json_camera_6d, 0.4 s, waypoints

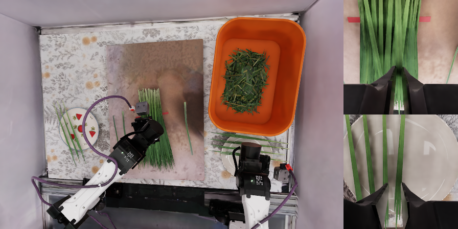R 306 168 797, 53 -8 84, -7 99 13, 21. L -77 61 803, 11 -40 91, 97 -14 -19, 6. Camera 872, -15 8 -99
{"right": {"position": [0.306, 0.168, 0.797], "rotation": [0.843, 0.124, -0.523, -0.065, 0.989, 0.130], "gripper": 0.021}, "left": {"position": [-0.077, 0.061, 0.803], "rotation": [-0.205, -0.905, -0.374, 0.972, -0.143, -0.186], "gripper": 0.006}}

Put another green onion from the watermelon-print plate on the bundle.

{"right": {"position": [0.307, 0.174, 0.803], "rotation": [0.834, 0.124, -0.537, -0.074, 0.991, 0.113], "gripper": 0.022}, "left": {"position": [-0.075, 0.059, 0.807], "rotation": [-0.210, -0.896, -0.391, 0.973, -0.153, -0.171], "gripper": 0.005}}
